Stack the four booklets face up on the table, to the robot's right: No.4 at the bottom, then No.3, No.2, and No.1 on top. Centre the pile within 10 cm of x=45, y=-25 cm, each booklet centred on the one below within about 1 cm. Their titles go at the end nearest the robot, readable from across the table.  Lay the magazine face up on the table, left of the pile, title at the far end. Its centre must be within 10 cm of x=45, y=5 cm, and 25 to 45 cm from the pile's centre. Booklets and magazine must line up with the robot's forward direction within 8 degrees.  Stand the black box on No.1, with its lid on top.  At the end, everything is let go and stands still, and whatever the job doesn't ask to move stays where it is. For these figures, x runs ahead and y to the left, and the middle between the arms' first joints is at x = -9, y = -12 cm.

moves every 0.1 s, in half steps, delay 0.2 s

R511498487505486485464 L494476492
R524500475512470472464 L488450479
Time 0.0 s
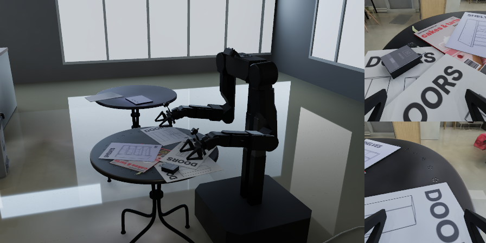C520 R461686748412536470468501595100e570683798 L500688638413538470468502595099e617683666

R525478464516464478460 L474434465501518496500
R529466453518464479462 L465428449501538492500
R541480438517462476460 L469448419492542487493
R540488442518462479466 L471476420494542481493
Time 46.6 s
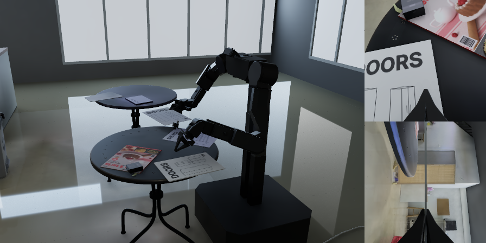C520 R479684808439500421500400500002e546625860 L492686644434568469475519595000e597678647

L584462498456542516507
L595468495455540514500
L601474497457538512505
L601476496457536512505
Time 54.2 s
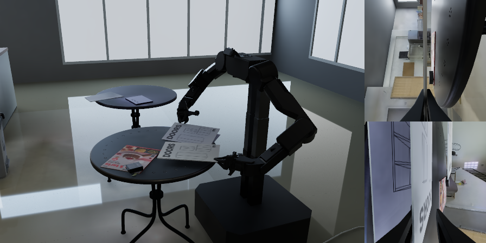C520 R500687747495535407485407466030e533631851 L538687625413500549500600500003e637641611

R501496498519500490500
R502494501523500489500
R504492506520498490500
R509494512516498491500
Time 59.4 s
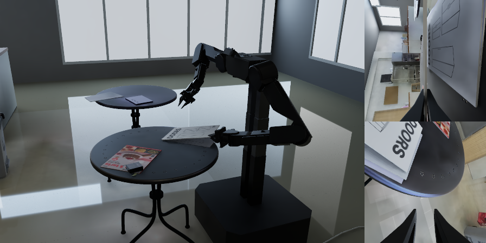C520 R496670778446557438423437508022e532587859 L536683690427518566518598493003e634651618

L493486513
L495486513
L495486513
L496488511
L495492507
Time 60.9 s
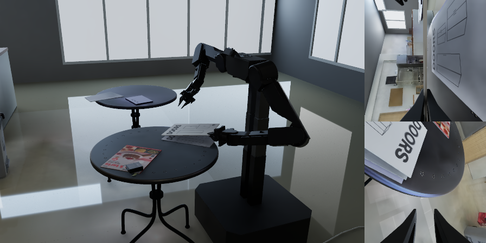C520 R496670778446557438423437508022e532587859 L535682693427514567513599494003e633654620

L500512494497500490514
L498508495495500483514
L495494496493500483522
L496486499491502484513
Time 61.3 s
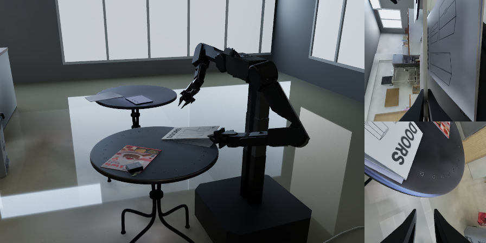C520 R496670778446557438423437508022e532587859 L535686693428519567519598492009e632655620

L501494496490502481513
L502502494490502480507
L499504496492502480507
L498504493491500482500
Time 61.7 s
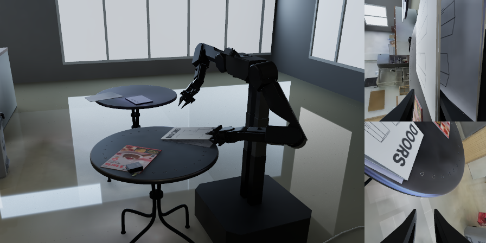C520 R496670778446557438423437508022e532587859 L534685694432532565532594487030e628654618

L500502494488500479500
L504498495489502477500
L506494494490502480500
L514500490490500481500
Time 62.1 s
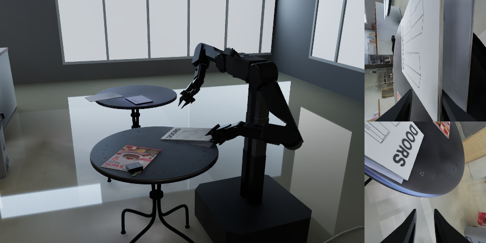C520 R496670778446557438423437508022e532587859 L534687693438548562548586481034e624654617

R483502475494508494495 L520502486494500487500
R468504453486516485495 L522502485498500493500
R438490410476518489494 L524506479
R417490398480518491500 L528510476496498494500
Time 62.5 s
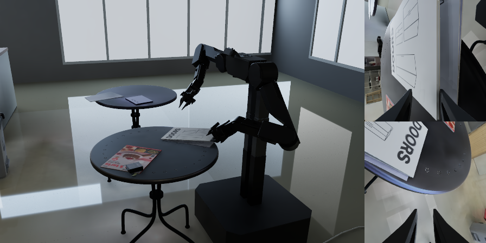C520 R496672776449561440419443512019e533592859 L537687694445557561557579477034e621653615

R406492388479520493495 L537512479498500495500
R404496387481518493500 L539508480
R407500386481516493500 L548510472496498494500
R405506390484516492500 L551506471496498494500
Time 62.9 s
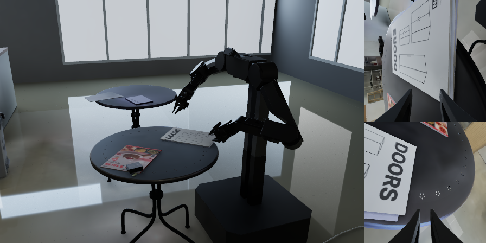C520 R484673756448560439415455528012e532621855 L540686692445557561556580477034e624650613

R414514391487516489500 L549496475498500495500
R416518390489514488500 L544488473496500494500
R417518386488514487500 L536494460503478510500
R414520391489514488500e450558372 L532506446510458525500
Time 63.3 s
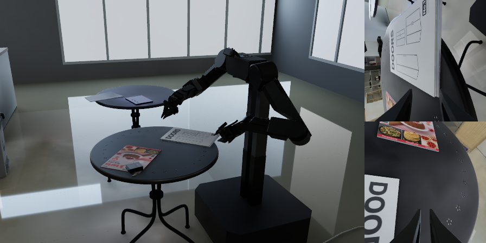C520 R467674733446557439416464541011e522644835 L547685688445558561557579477034e631643611

R416524390490514486495 L564548421507452517500
R414524391490516486495 L562566390500448517500
R408516395489518488494 L564574368495448515500
R408520395489518488500 L565576364492446516500
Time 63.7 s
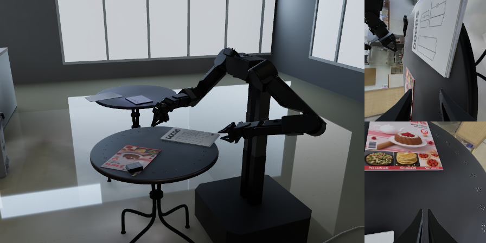C520 R453678710447557438417477550004e512655810 L551680679418534546538592500034e647636614

R415530393489518483500 L561576369490444518500
R417536392490518481500 L559576375487444519500
R423536407491518482500 L550572384485444518500
R431536420491520482500 L543570392481444517500
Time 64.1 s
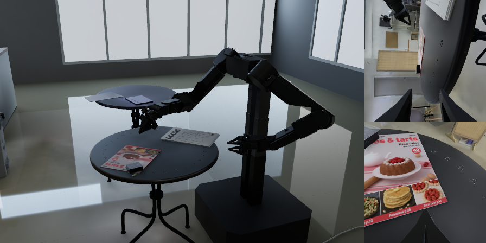C520 R437680688445556438421489561000e504655785 L559686656402514511514599508034e660635623

R445536451496514488500 L521562418487460508500
R460536469502508494500 L499554432492476499500
R473536493503504497500 L493526453492490499500
R485536505 L504516470494496498500
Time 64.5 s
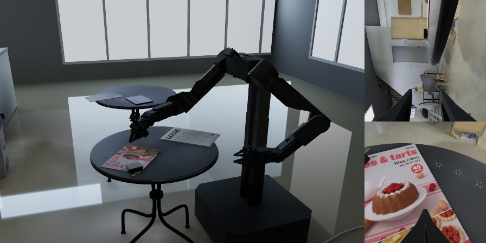C520 R427685671444556439426500567000e500649764 L564695641402501480500600503034e666646639

R494532504 L512516485
R499526497 L511516487499498496500
R500526494 L511514487499498496500
R500526494 L509514486499496496500
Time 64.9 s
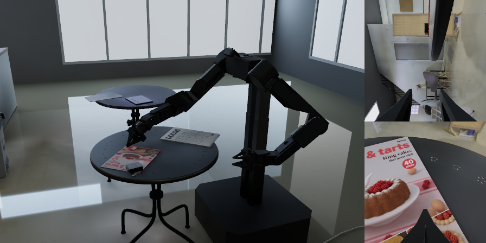C520 R424692672444557440427501568000e499647760 L562696637402499478499600500034e664648638

R499526497 L508510490
R497524497 L505504493
R499516497 L504504495
R502516501 L503502497
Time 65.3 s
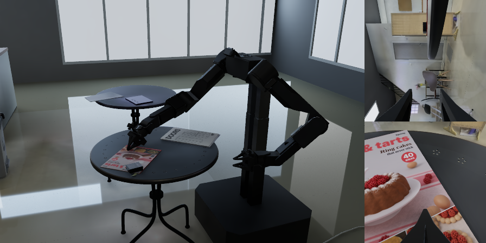C520 R424696671444556439427502568000e499647757 L563697636403500477500600500034e664648638

R500506500 L503502499
R499506502
R502508501
R501508503
R500506500
R500504500
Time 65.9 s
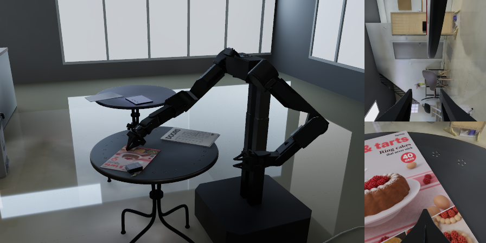C520 R423696671444556439427501568000e499646756 L563698636403500477500600500034e664648638

R501504503
R501504503
R501504503
R501504503
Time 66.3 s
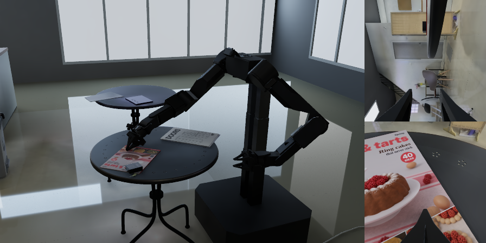C520 R423696671444556440427500568000e498645755 L563698636403500477500600500034e664648638

R501504503
R501510503
R501514503
R512514502
R523514502503500497500
R543514498503496497500
R556514497504492495500
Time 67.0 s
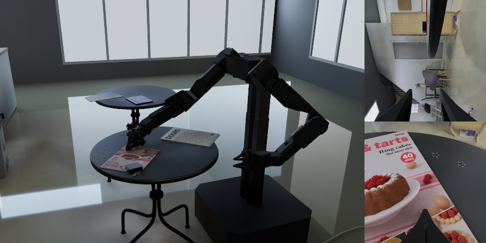C520 R423696670443556440427500569000e499646756 L563698636403500477500600500034e664648638

R567514496504490495500
R572514496504490495500
R576514495504490495500
R574514494504490495500
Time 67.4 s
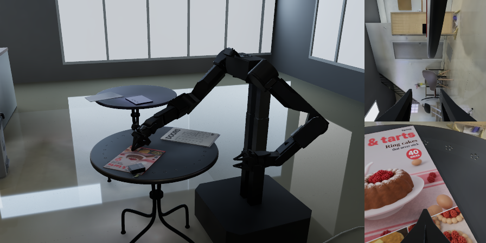C520 R432696669447559440425499566000e502651760 L563698636403500477500600500034e664648638

R574514494504490495500
R573516496504490495500
R573516496504490495500
R573516496506490496500
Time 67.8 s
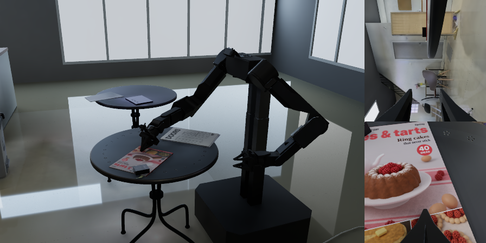C520 R445696667451562439421500562000e506657764 L563698636403500477500600500034e664648638

R573516496506490496500
R573516496504488495500
R573516496504488495500
R572516496506490496500
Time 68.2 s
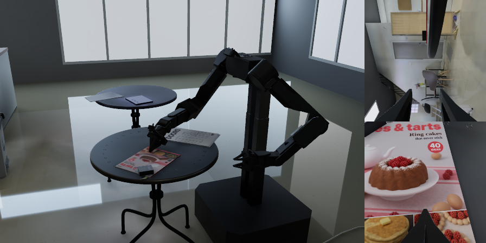C520 R457697665456565437418499557000e510662766 L563698636403500477500600500034e664648638

R572516496506490496500
R575516493506488494500
R577516491506488496500
R578516489504488495500
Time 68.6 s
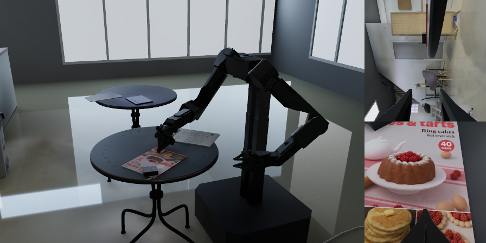C520 R468697664461567437415499552000e514665767 L563698636403500477500600500034e664648638

R581518486505488493500
R581518486505488493500
R584518483504486495500
R584518483504486495500
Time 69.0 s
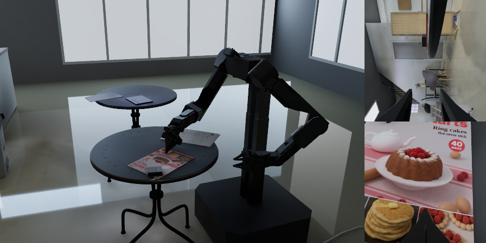C520 R479697662465569437412498547000e516667767 L563698636403500477500600500034e664648638

R584518483505486493500
R584518485504486495500
R584518485504486495500
R582518484505486493500
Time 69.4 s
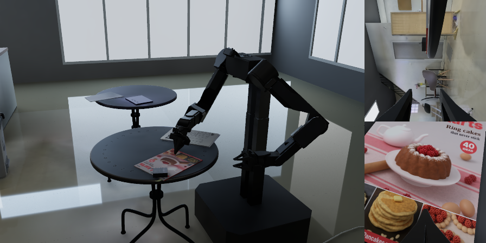C520 R491697658470570435408498540000e520669766 L563698636403500477500600500034e664648638

R583518483504486495500
R582520484503486497500
R500500500500500500500
R500500500500500500500
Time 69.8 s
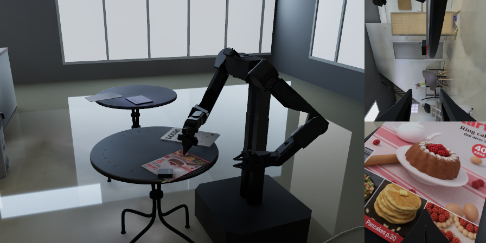C520 R501697655475571434406498534000e522671764 L563698636403500477500600500034e664648638

R491500501
R491500501
R491506501501502496500
R491512501502502494500
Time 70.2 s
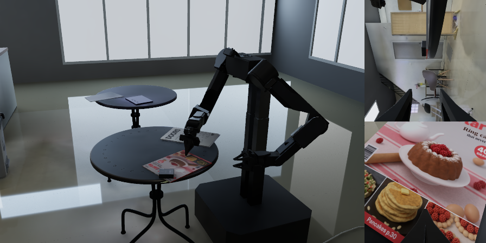C520 R503697654476571434405498533000e523671763 L563698636403500477500600500034e664648638

R497512503502502494500
R503512503
R516512502504498495500
R530512500504496495500e501500498
R546512497503494497500
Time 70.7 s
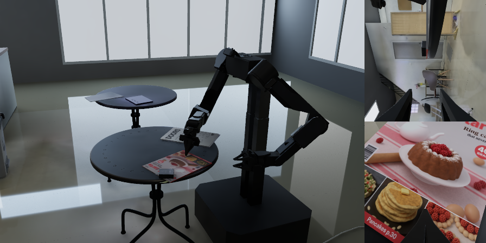C520 R503697654476571434405498533000e523671763 L563698636403500477500600500034e664648638

R560512494501488496500
R561512494501488496500
R561514496501490496500
R564512493501490496500
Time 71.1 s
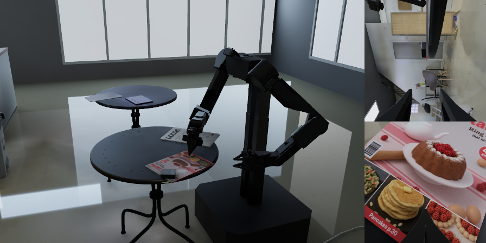C520 R509697653478572434405498530000e523671762 L563698636403500477500600500034e664648638

R560512494503490497500
R553514495503492497500
R546514497501492496500
R539514499501494496500e501500498
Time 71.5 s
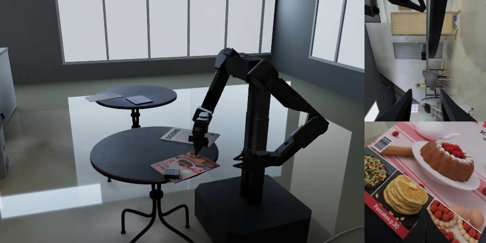C520 R517697651482572433403498525000e526672761 L563698636403500477500600500034e664648638

R534512501503494497500e496498499
R524512504503494497500
R513512505
R509512505
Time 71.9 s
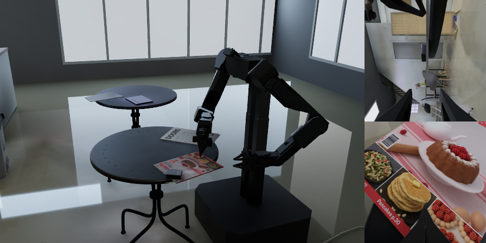C520 R522697650483571432403498522000e526672760 L563698636403500477500600500034e664648638

R509512505
R509512505
R509512505
R506512506
R504512506
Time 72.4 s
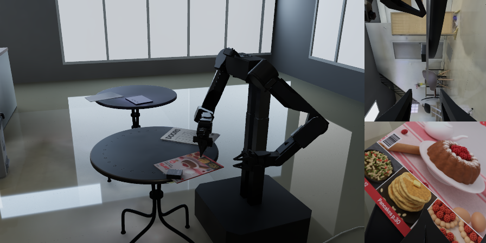C520 R523697650484571432402499522000e526672760 L563698636403500477500600500034e664648638

R504510506
R504512506
R504512506
R504510506
R504510506
R504512506
R504510506
R504510506
R504502506 L477500488500510500500
R504494506 L452500474498520499500
R502474505 L433498461494526498500
R499452502 L431496454494526500500
R495428496 L442502473496516499494
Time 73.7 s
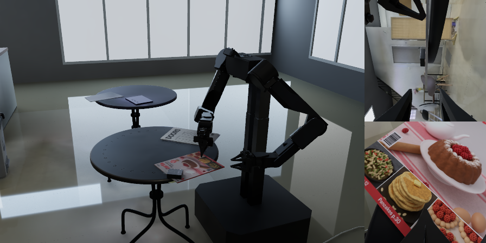C520 R524697650485573433402500521000e526672759 L558698634401500484500600502034e660648635

R494412492493500502500 L448510484497504497494
R480420514483486519514 L458506494498502499490
R469438540473472533509 L460502494498502499494
R449466596480472539512 L476504496499500497493
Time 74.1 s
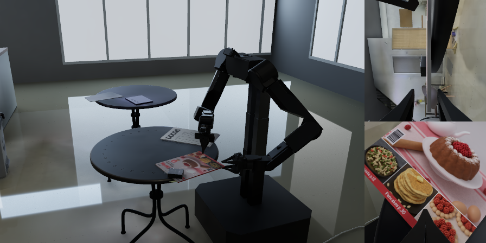C520 R526691653487576436402499519001e524671762 L547697629400500494500600500027e652649627

R443470620483474541505 L491502501
R445454625482476540509 L499504504500500500480
R451444621480478538506 L499504504502500501482
R451448625481480536509 L499504504500502500495
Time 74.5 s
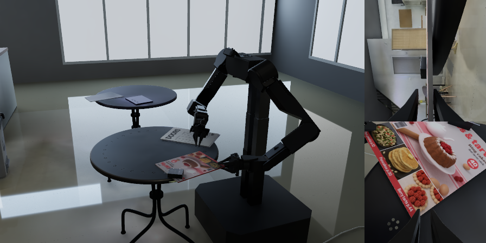C520 R518689671485565425403477499015e516666784 L543697628400501494501600499012e649651627

R451452627484482534506
R448452628486484533508 L498488499
R450452624486484533506 L496476499
R449454626485486535509 L487458502503508499497
